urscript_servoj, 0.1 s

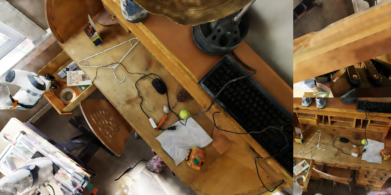R joints 38 55 0 -115 -46 170 117, 402 348 26, 10 -7 -99, 56 83 0, 20. Camera 627 -287 1091, 7 5 -100, 58 -81 0
servoj([0.6552, 0.9647, -0.0039, -1.9997, -0.8065, 2.9725, 2.0469])
rq_move(196)

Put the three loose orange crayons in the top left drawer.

rq_move(146)
